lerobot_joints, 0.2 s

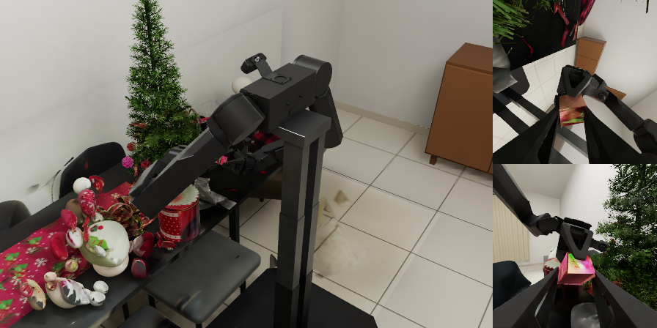R joints -1 30 50 -93 -14 20 -40, 368 -8 976, 36 87 33, 92 -38 1, 49. L joints 35 -38 -69 107 128 24 -43, 374 4 991, -27 -86 -42, 10 -46 88, 36. Torso joints 0. Base. Camera -714 1193 2069, 52 -64 -56, -78 -62 0
{"right_j1.pos": -0.9, "right_j2.pos": 30.3, "right_j3.pos": 49.8, "right_j4.pos": -93.0, "right_j5.pos": -13.5, "right_j6.pos": 19.6, "right_j7.pos": -39.8, "right_grip.pos": 49, "left_j1.pos": 34.7, "left_j2.pos": -38.4, "left_j3.pos": -69.0, "left_j4.pos": 107.5, "left_j5.pos": 128.0, "left_j6.pos": 23.6, "left_j7.pos": -43.3, "left_grip.pos": 36, "t1.pos": 0.0, "forward.pos": 0.0, "left.pos": 0.0, "turn_left.pos": 0.0}

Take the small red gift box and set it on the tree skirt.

{"right_j1.pos": -0.9, "right_j2.pos": 30.4, "right_j3.pos": 49.8, "right_j4.pos": -93.1, "right_j5.pos": -13.7, "right_j6.pos": 19.6, "right_j7.pos": -39.8, "right_grip.pos": 42, "left_j1.pos": 34.5, "left_j2.pos": -38.4, "left_j3.pos": -69.0, "left_j4.pos": 107.5, "left_j5.pos": 128.0, "left_j6.pos": 23.6, "left_j7.pos": -43.1, "left_grip.pos": 31, "t1.pos": 0.0, "forward.pos": 0.0, "left.pos": 0.0, "turn_left.pos": 0.0}
